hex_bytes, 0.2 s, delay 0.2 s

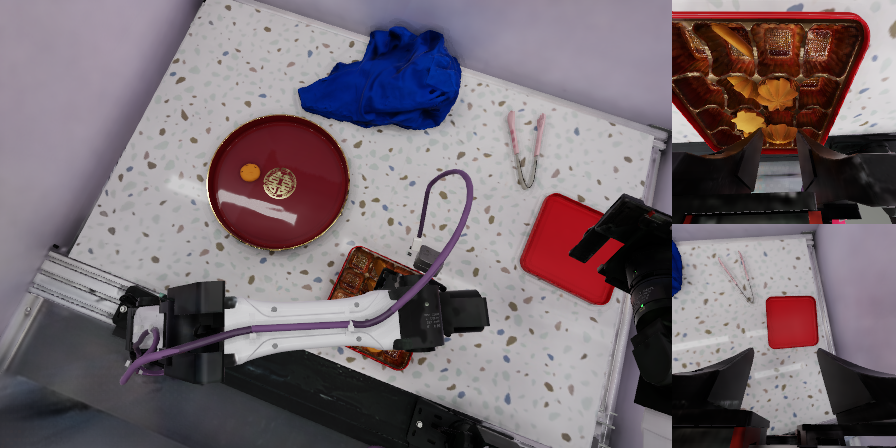R 398 495 75, 48 61 62, 85 -15 -51, 89. L 89 685 -31, 4 100 9, 91 0 -42, 45. Camera 757, 0 98 21, 100 0 0

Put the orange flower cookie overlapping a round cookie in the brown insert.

8008008008008008000008088107FF800800800FFC
